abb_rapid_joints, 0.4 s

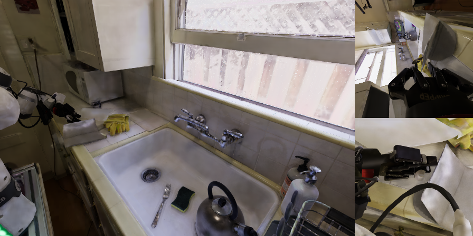R joints -83 -87 136 -48 -8 71 48, 490 -308 80, -84 -48 -25, 29 -1 -96, 34. Camera -533 -173 559, 67 -58 -47, -64 -76 2
MoveAbsJ [-82.7,-86.6,136.3,-47.7,-8.4,71.1,47.7], vmax, fine, tool0;
g_MoveTo 34.5;

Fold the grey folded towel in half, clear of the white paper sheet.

MoveAbsJ [-77.5,-72.2,136.2,-62.7,-1.8,82.8,56.0], vmax, fine, tool0;
g_MoveTo 66.6;
